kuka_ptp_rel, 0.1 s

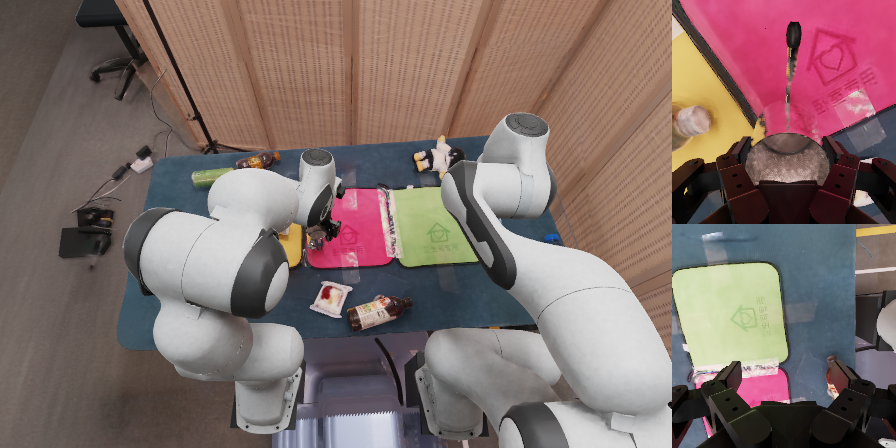R joints -1 -41 -1 -153 0 112 45, 330 -257 310, 0 1 -100, -100 2 0, 85. L joints 2 -2 -20 -151 0 142 -39, 383 124 111, -9 5 -99, -42 -91 0, 65. Camera -119 39 1117, 47 3 -88, 3 -100 -2

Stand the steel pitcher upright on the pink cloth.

L: PTP_REL {A1 -0.79, A2 2.28, A3 -0.37, A4 1.81, A5 1.01, A6 0.02, A7 -1.94}
L: GRIP(25.5)
